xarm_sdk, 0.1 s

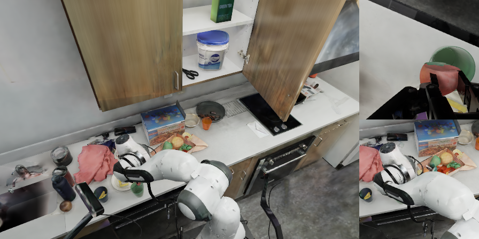R 466 237 155, -7 -7 -100, -44 90 -4, 27. Camera -202 247 1251, 66 -26 -70, -36 -93 0
arm.set_servo_cartesian([466.4, 236.8, 154.5, -178.0, -5.2, -154.3])
arm.set_gripper_position(261)

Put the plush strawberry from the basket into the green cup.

arm.set_servo_cartesian([461.6, 257.1, 150.7, -180.0, -6.2, -154.6])
arm.set_gripper_position(0)
